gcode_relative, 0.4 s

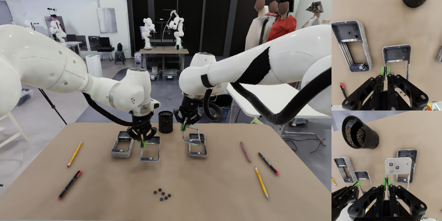R 634 -82 113, 3 20 -98, -5 -98 -20, 5. L 572 104 63, 2 1 -100, 2 -100 -1, 5. Camera -104 -9 585, 89 1 -46, 1 -100 0

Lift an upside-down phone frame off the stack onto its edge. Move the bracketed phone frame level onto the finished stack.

T1 G91 G1 X-23.8 Y34.8 Z47.4 A12.3 B-0.4 C0.2 S0.0
T2 G91 G1 X47.9 Y45.5 Z11.1 A0.3 B0.3 C-1.4 S0.0
